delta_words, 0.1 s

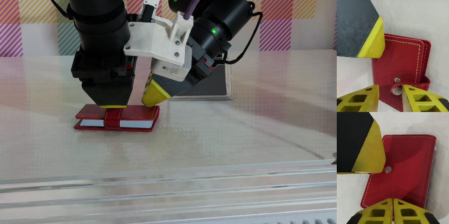R -24 166 596, -66 64 -40, -21 36 91, 0. L -65 150 566, 8 85 52, -5 52 -85, 23. Camera 197, 0 30 95, 100 0 0

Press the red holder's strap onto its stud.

R right 5 down 11 away 2 tipaway 1 cw 1 tipright 2 L left 1 down 1 away 10 tipnear 1 cw 1 tipleft 1 close 1
